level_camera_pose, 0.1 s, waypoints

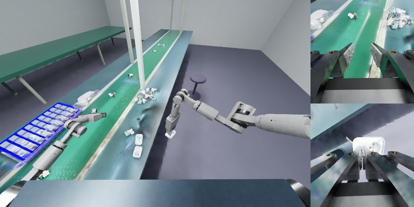R 101 694 396, -4 100 -1, 66 3 75, 1. L -435 662 551, 1 66 75, 100 -3 0, 40. Base. Camera 815, 0 70 71, 100 1 0
R525673349496600499566503575001 L391666388501566575600497500040 B500500500

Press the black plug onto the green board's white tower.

R525674349496600499566503575000 L392666388502566575600497500042 B508493489
